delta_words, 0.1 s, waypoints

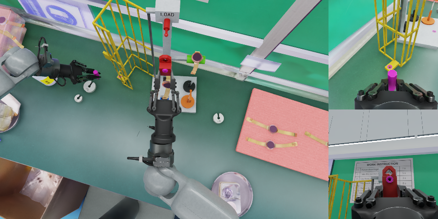R 3 563 242, 3 -41 91, 100 -6 -6, 30. L -275 902 368, 70 70 16, 23 0 -97, 17. Camera 997, 0 97 24, 100 0 0

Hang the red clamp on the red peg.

R up 4 away 14 tipaway 1 close 30 L down 1 near 1 cw 1 close 17
